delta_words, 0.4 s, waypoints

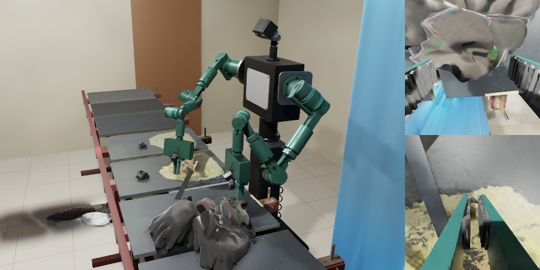R -134 826 1715, -10 97 -23, -90 1 43, 9. L 137 736 1341, 0 100 1, -31 -1 95, 80. Camera 863, 0 34 94, 100 0 0

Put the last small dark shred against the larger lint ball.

R left 149 up 31 away 2 tipnear 11 cw 6 tipleft 9 close 6 L right 0 tipaway 0
